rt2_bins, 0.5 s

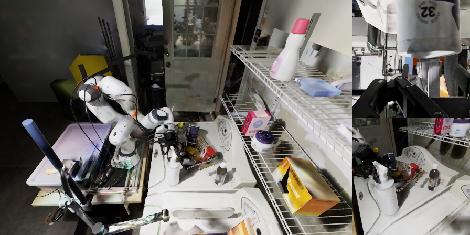R 345 -249 223, 15 -92 -36, 99 15 1, 61. Camera 333 -837 1004, 3 78 -63, 100 -4 0

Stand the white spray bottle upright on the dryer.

0 128 128 128 128 128 128 72
